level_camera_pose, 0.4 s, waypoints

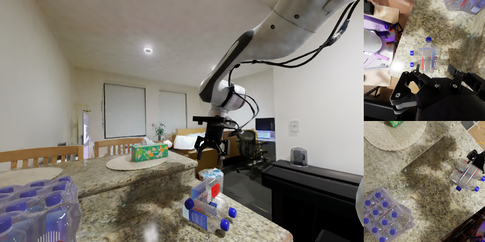R 104 166 531, -26 94 -24, -76 -5 65, 88. Camera 363, 0 -2 100, 100 2 0
R526542383474594476424495565088

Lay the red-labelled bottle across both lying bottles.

R527539383477594474424500565088
